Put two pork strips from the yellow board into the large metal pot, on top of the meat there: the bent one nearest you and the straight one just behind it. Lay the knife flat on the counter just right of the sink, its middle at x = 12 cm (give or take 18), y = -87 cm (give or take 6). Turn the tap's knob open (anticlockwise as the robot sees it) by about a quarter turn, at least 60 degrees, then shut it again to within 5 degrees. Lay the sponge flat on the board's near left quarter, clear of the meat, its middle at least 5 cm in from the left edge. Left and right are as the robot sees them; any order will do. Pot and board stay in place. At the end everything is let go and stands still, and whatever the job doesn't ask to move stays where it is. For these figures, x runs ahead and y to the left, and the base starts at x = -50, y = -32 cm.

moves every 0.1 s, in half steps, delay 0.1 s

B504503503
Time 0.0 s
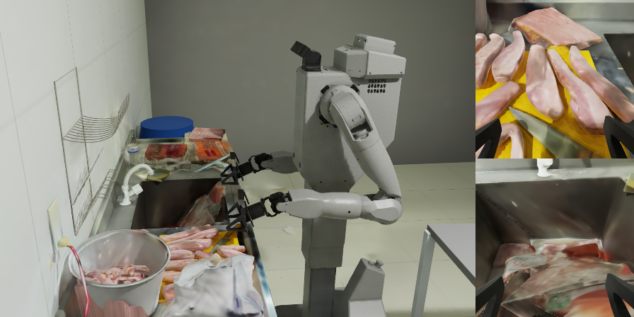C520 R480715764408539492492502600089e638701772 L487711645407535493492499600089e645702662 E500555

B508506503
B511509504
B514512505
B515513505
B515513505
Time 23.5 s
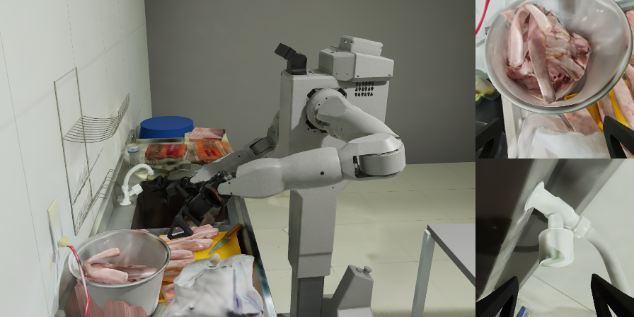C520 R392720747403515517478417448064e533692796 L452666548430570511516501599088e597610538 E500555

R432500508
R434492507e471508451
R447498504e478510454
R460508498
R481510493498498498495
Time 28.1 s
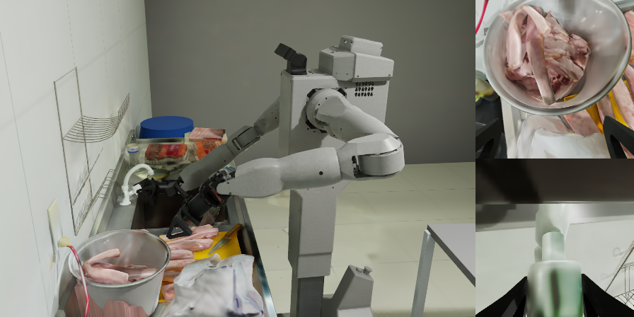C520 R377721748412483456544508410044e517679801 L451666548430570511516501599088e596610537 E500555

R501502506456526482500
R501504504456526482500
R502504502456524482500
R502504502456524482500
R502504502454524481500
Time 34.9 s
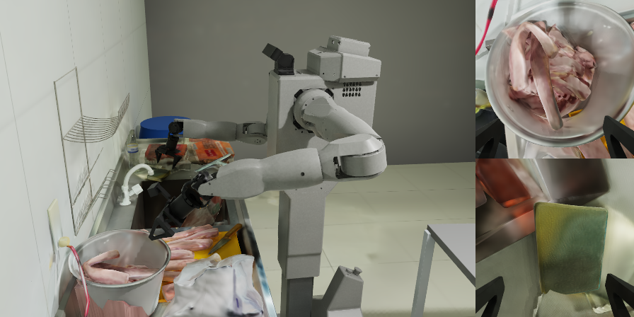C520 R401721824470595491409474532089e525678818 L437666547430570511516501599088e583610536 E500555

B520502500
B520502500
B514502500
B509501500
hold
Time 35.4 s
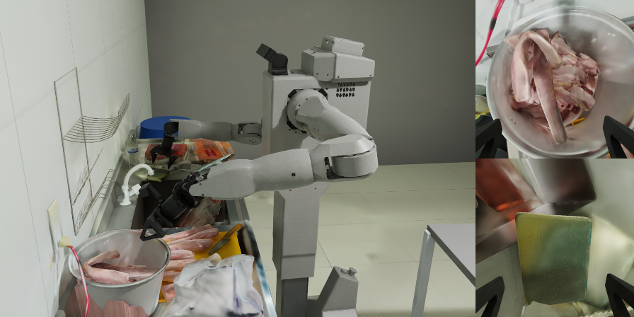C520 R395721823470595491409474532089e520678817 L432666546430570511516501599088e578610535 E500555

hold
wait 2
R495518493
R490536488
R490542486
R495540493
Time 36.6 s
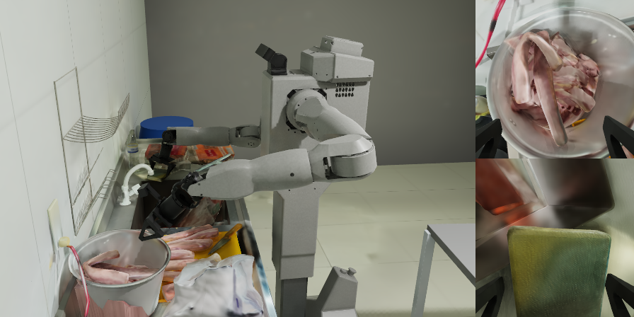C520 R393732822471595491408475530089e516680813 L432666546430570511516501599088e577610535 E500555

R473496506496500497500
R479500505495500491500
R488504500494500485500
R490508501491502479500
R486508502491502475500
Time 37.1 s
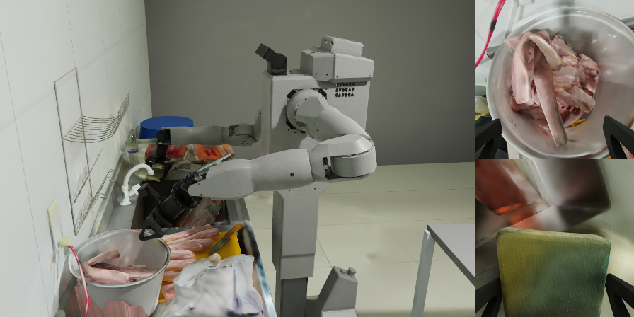C520 R390734823482598487406487531089e507677810 L432666546430570511516501599088e577610535 E500555

R484504502493502479500
R484498498492500485500
R490498499495500493500
R494498499
R498502500500500500495
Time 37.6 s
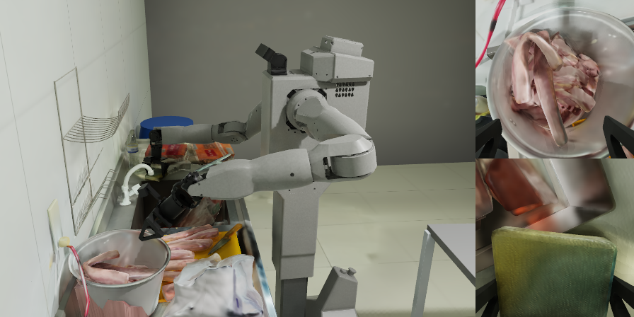C520 R388735823494598482405500532089e496673806 L432666546430570511516501599088e577610535 E500555

R500504500500500500495
R500502498500500500492
R500502498500500500492
R498502500500500500492
R498502500500500500492
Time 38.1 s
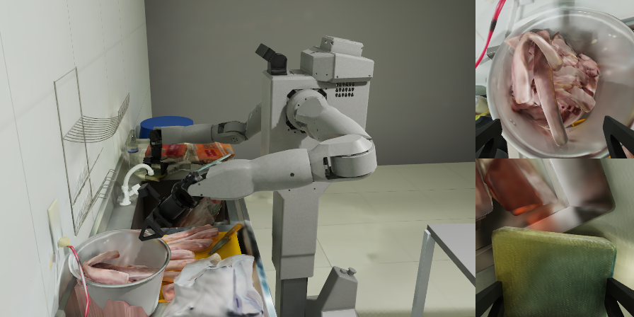C520 R388735823494598482405500532080e496673806 L432666546430570511516501599088e577610535 E500555

R498500498500500500495
R500500498500500500495
R500500500500500500506
hold
hold
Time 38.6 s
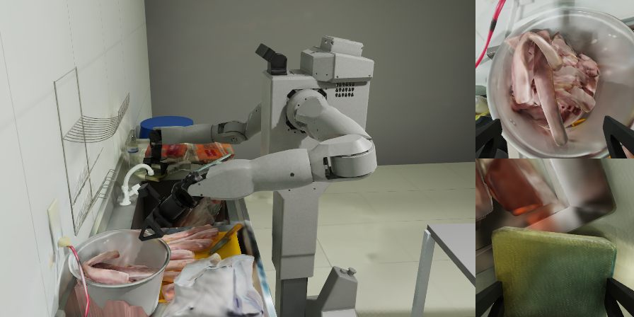C520 R388735823494598482405500532080e498673807 L432666546430570511516501599088e577610535 E500555

hold
R509472491
R521444483
R549426465
R572420464
R592436436500488502500e602490581
R602450407495478503500e604482581
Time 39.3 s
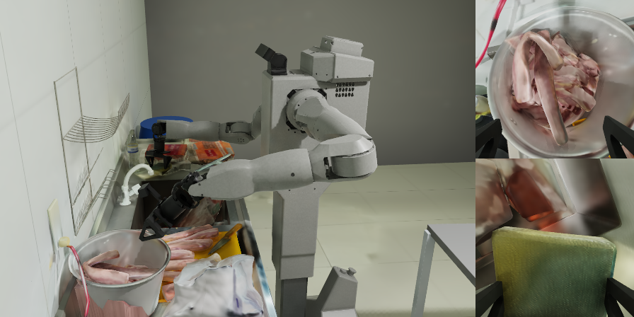C520 R397720812493598480405500531080e508674814 L432666545430570511516501599088e577610535 E500555

R604464392495468505500e597480572
R602472379493462507500e587482557
R601476371491460509500e576482547
R597482374491460507500
R589490385495464505500
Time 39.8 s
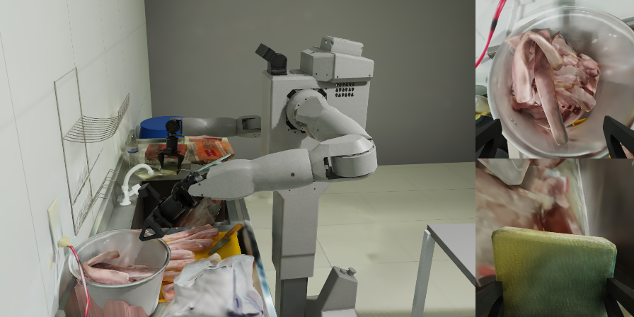C520 R419712783494596471400494502080e525672826 L432666545430570511516501599088e577610535 E500555

R577490388495468505500e527482524
R571492385495468505500e511478522
R572490391498468502500
R562484392499470504500
R559488383499470504500e479502491
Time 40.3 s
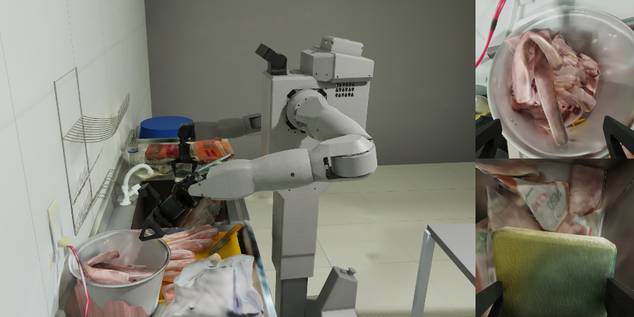C520 R437711755500595468404491475080e529671827 L432666545430570511516501599088e577610535 E500555

R558490373497470504500e468506485
R552486378497472504500
R543482381499474506500
R548486372499472504500e446526454
R555492368500470502500e439522449
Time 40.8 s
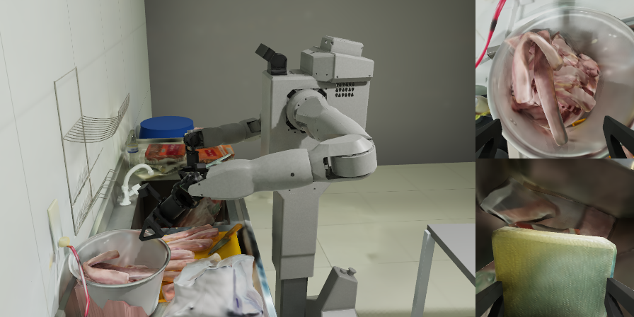C520 R454712724508595469413491451080e521676819 L432666546430570511516501599088e577610535 E500555

R548490372502472502500
R543486369499472504500
R544486361497472504500e424522421
R549492366500472502500e418510420
R545494367501472504500e412506409
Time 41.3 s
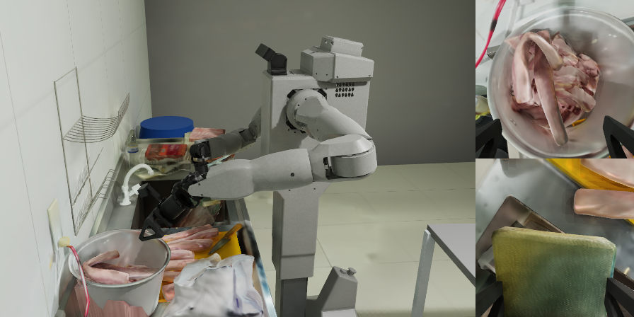C520 R469714694516595474428493431080e507683801 L432666546430570511516501599088e577610535 E500555

R541492354501470504500e411510388
R544492349501470504500e413508373
R543496353503470505500e418502367
R541498354503470505500e423494362
R537504350503470505500e428488354
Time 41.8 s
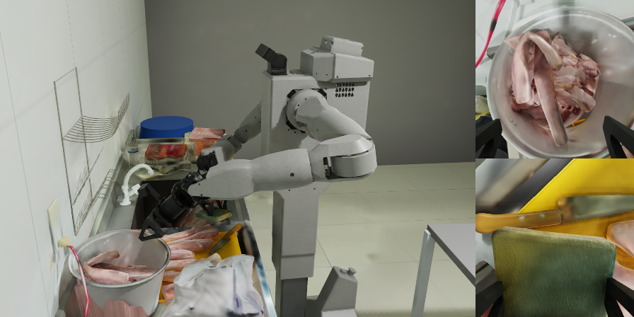C520 R481715663520596481446494416080e490684778 L432666546430570511516501599088e577610535 E500555

R538508346505470505500e433480343
R537514338505468507500e439472330
R538518330507466507500e445464317
R535522323507464507500e455456306
R536526317509462507500e466450293
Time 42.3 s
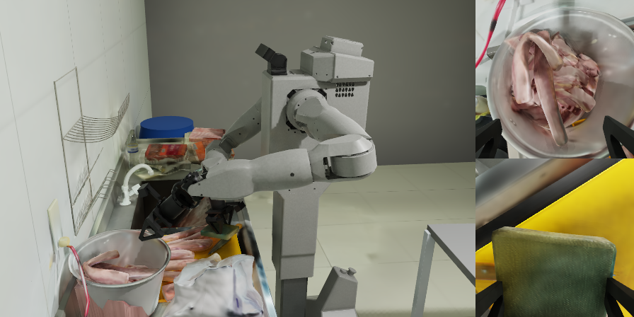C520 R488719636520597489464497407080e480680749 L432666546430570511516501599088e577610535 E500555

R532522331509466509500e475446307
R530520343509470507500e483442320
R523512382505478507500e491454365
R513502419503484505500e494466410
R506494458499492504500e498482453
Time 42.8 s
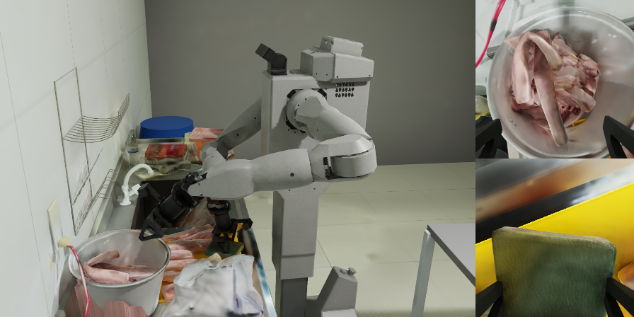C520 R493724613518598498480501402080e476674726 L432666546430570511516501599088e577610535 E500555

R500496488
R493502505
R493502505
R493502503
R495502503
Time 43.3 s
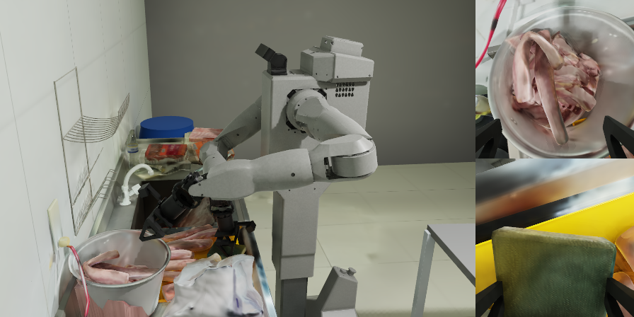C520 R494723611518598497482500402080e476672720 L432666545430570511516501599088e578610535 E500555

R498500502
R498500502
hold
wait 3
R492516499
R486530498
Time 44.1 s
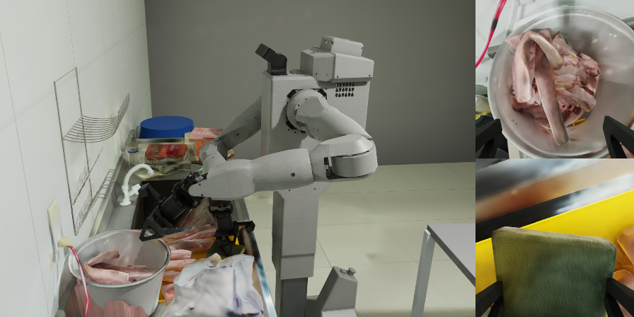C520 R493724611517598496481500402080e476673721 L432666545430570511516501599088e578610535 E500555

R490536501
R500534500e496496497
R506522501502500498514e494492497
R502506502502500498511
R495492495500500500507
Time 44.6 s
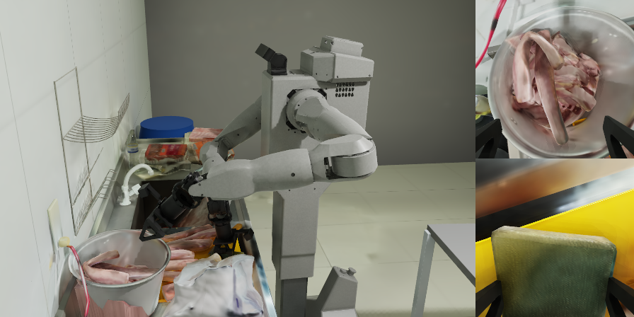C520 R492731611518598497481500402088e476673721 L432666545430570511516501599088e578610535 E500555

R498494498
hold
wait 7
R500490500
R500480500
R500468500
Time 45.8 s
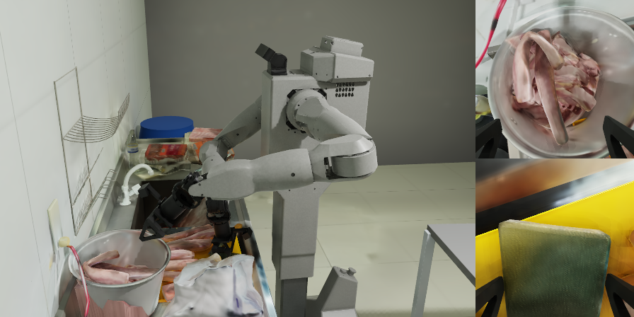C520 R491729611518598498481501402089e475671721 L432666545430570511516501599088e578610535 E500555

R500460500
R500436502498498502500e467460505
R497418508495496503500e456446508
R488432527488476514500
R485462550483462520500
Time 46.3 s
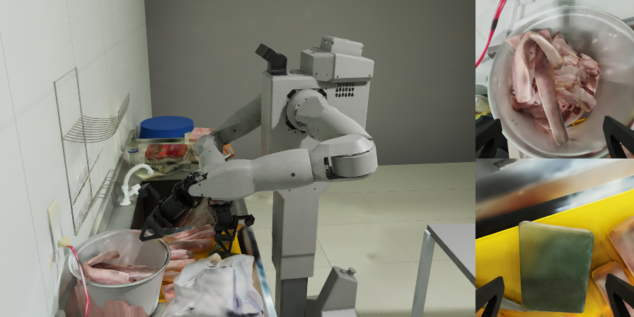C520 R492712611515599494489496401089e469664724 L432666545430570511516501599088e578610535 E500555

R488492567483456522500
R494506572483454520500
R492502570483454520500
R488496569483454522500
R488496571485454522500
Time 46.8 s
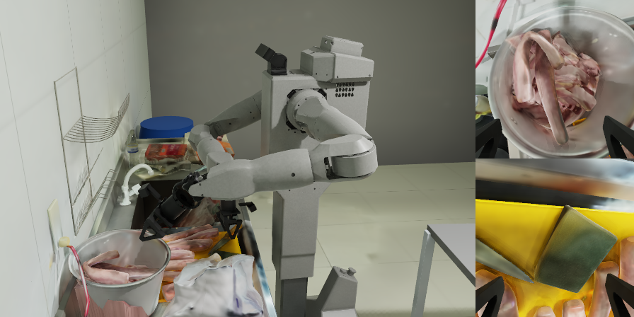C520 R492712627501598481533482408089e463659742 L432666545430570511516501599088e578610535 E500555

R491498576487454522500e508512600
R492500582491454523500e519526606
R503510589493454519500
R508518600499452518495
R496506600503454523495e527506609
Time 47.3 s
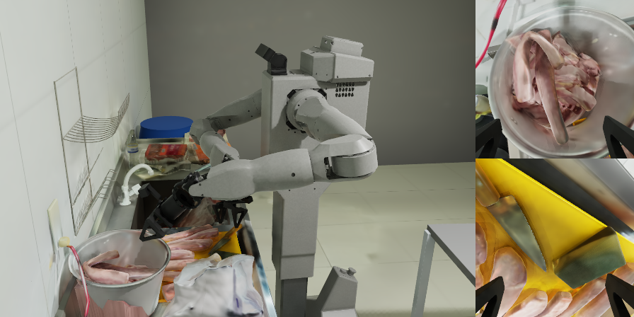C520 R492714647493596472574486434087e463658764 L432666545430570511516501599088e578610535 E500555

R485512593503458525492e541522607
R499538593503460521492
R518570571507478507492
R504564529504496501492e545546535
R498532498498500500492e535544511
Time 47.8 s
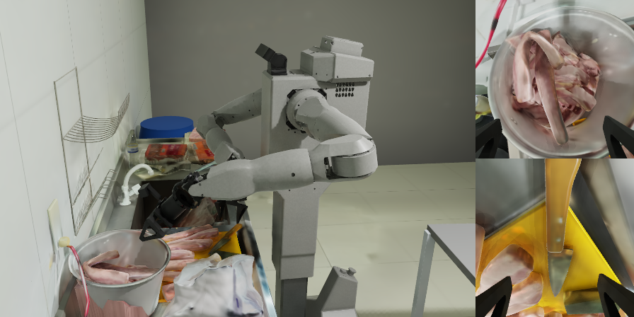C520 R489721663484594471589501455072e469659783 L432666545430570511516501599088e578610535 E500555

R512522502501500496492e521526507
R513512506501500496492
R504502503500500498492
R502500502500500500492
R502500502500500500492
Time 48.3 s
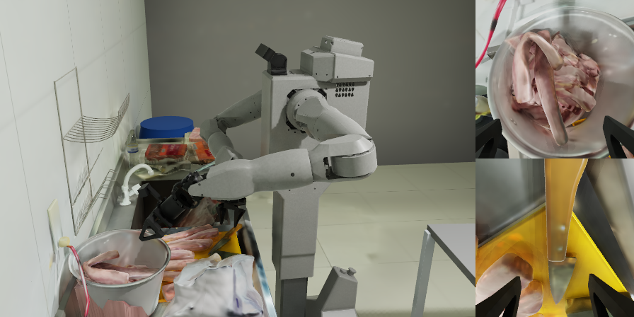C520 R490724662486595472589500455056e472664783 L432666545430570511516501599088e577610535 E500555

R502500502500500500492
hold
hold
hold
hold
